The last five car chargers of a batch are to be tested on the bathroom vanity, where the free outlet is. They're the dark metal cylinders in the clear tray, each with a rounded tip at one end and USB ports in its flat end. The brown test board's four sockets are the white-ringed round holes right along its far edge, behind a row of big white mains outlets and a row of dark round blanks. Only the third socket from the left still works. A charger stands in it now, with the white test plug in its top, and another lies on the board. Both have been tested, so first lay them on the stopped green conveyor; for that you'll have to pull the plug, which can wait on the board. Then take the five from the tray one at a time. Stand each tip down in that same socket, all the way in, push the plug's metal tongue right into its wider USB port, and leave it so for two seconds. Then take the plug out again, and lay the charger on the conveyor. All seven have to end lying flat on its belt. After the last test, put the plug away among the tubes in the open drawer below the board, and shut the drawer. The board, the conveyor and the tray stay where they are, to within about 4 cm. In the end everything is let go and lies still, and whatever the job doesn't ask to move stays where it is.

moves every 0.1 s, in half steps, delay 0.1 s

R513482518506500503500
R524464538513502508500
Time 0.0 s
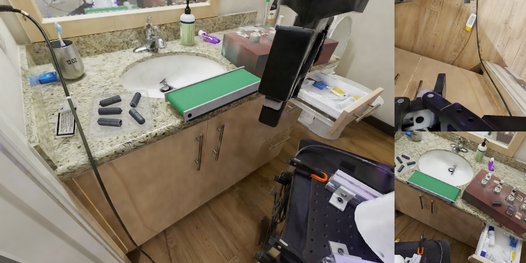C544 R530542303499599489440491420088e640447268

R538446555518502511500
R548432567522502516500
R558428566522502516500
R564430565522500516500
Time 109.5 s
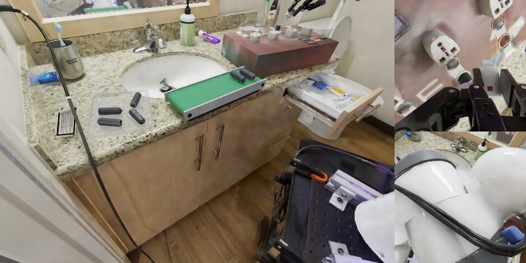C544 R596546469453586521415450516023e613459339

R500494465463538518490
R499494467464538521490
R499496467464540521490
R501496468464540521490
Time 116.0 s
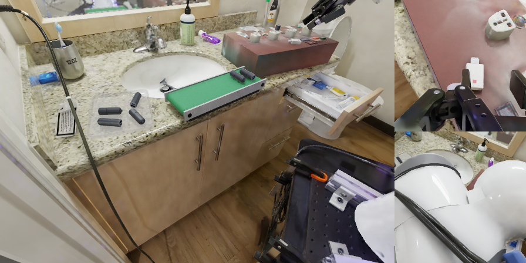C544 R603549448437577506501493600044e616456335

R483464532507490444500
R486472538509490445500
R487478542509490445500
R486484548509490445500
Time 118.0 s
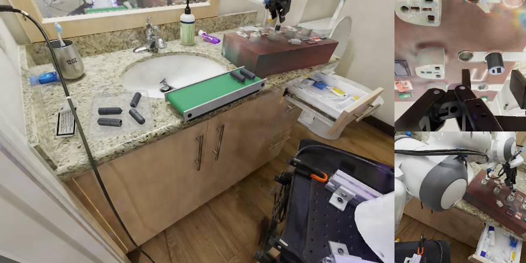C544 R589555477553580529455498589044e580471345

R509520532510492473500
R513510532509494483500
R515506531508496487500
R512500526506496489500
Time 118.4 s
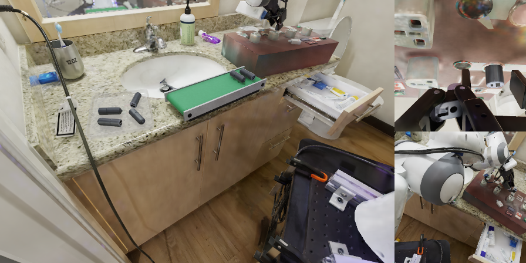C544 R590561479560573532452501588044e576476347

R506502525506496491500
R504504525505496493500
R506506525505496493500
R508508526505496493500
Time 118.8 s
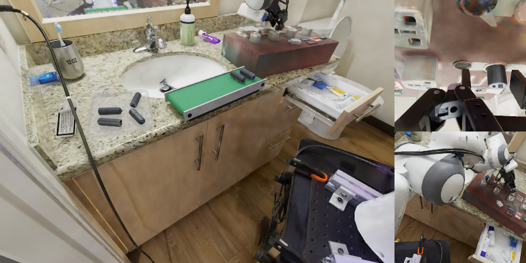C544 R592562480561572532452501588044e576477348

R510508526505496493500
R506504525505496495500
R502500523505496495500
R500496522505496495500
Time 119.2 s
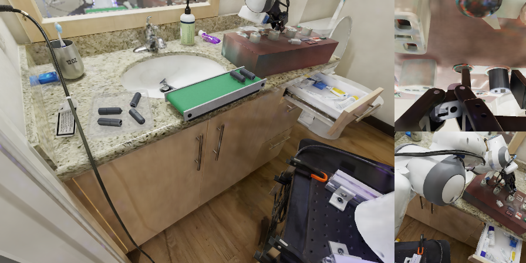C544 R594564481562572533452501588044e576478349

R497496520505496495500
R497496520505496495500
R497496520505496495500
R497498516503498494500
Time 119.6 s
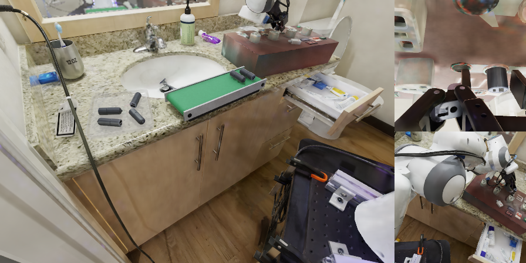C544 R594563482562571534451501587044e576478349

R498498512
R499498506
hold
hold
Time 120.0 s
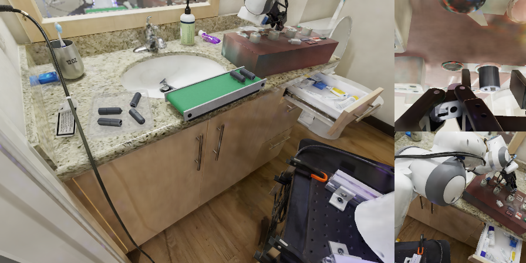C544 R593564484562570535450500587044e575480350

R501498496
R501498494
R501498494
R501500494
R501500494
R501500494
R501500494
R499500494
R499498496
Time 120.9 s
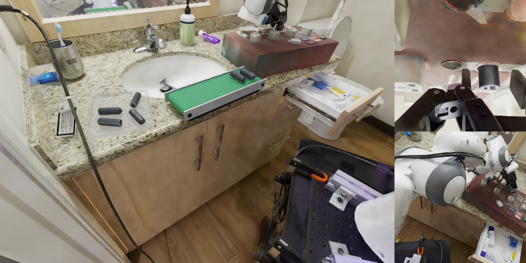C544 R594563484563569535451501587044e575480350

hold
hold
hold
hold
R500500498500500500460
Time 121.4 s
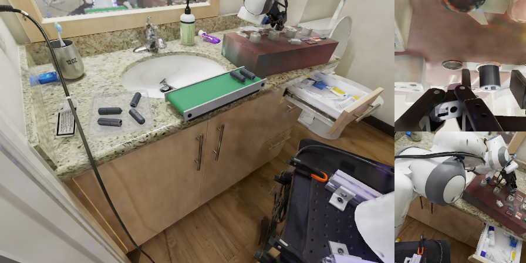C544 R593563484563569535451501587044e575480350

R500500498500500500460
R500500498500500500460
R500500498500500500468
R500500498500500500477
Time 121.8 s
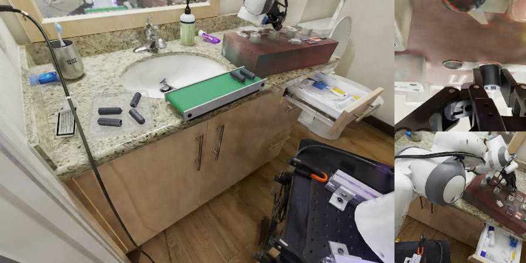C544 R593563484563569535451501587021e575480350

R500500498500500500479
R500500498500500500479
R500500498500500500479
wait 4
R500490498
R500478498
R500468498
R500458498
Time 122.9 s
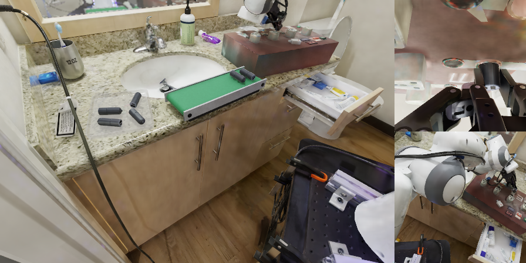C544 R593562484563569535451501587021e575480350

R500452498
R500446498
R495442493496492501490
R491438491495486503490
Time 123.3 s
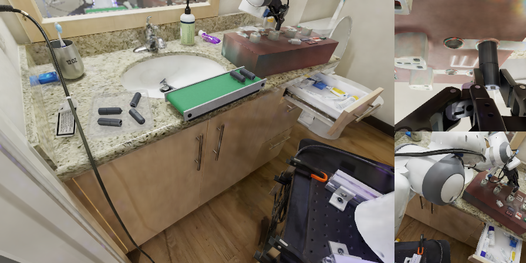C544 R593556484563569535452499588021e576477348

R482434475493472505490
R472432461491458507490
R460442445491448509490
R453452430488444512490
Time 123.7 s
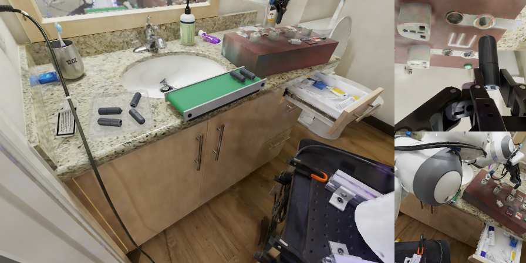C544 R591546482559570541442500582021e578469343

R445466416484444514490
R440476409483444516490
R436484409481444515490
R435488411479446517490
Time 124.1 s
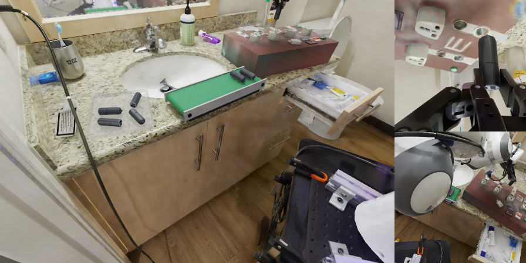C544 R584541473544576548424502565021e583456332

R437492413477448519490
R440492417475448518490
R444492420475450518490
R445492424473452516490
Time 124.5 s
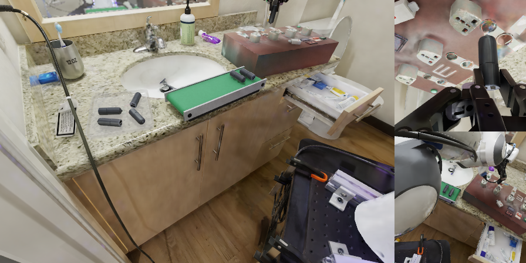C544 R574542459527585546411504545021e589449323

R445494426473454516490
R445494428471456514490
R449498427468458511490
R449498427466458511490
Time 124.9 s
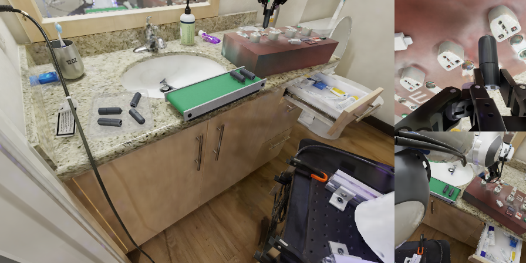C544 R565543447512592536403503524021e593445317

R448498431466460509490
R450500433465462506490
R450500435463464504490
R449500441461464502490
